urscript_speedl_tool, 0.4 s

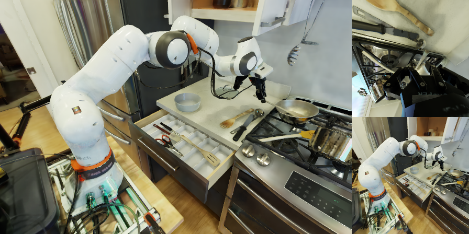R 465 471 827, 46 89 0, 40 -21 89, 46. Camera 627, -2 58 82, 100 3 0

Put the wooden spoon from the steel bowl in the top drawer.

speedl(in_tool([0.004, -0.005, 0.042, 0.00, -0.01, -0.01]), a=5)
rq_move(119)
